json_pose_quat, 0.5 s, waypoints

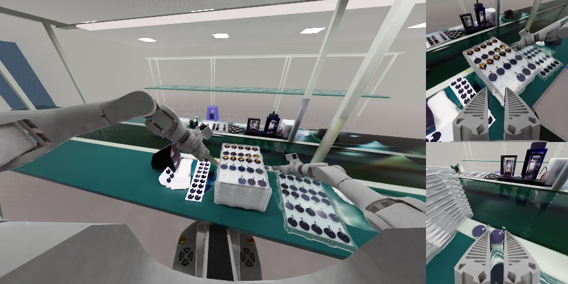R 462 -443 30, 77 14 -62, 18 -98 0, 37. L 245 23 260, 38 -47 -80, -77 -63 0, 47. Base. Camera -236 24 658, 86 1 -51, 1 -100 0
{"right": {"position": [0.462, -0.443, 0.030], "rotation": [0.040, -0.897, -0.083, -0.432], "gripper": 0.037}, "left": {"position": [0.245, 0.023, 0.260], "rotation": [0.137, 0.857, -0.405, 0.287], "gripper": 0.047}, "base": [0.000, 0.000, 0.000]}

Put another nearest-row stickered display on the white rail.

{"right": {"position": [0.461, -0.443, 0.028], "rotation": [0.041, -0.898, -0.084, -0.429], "gripper": 0.052}, "left": {"rotation": [0.136, 0.857, -0.405, 0.288]}}
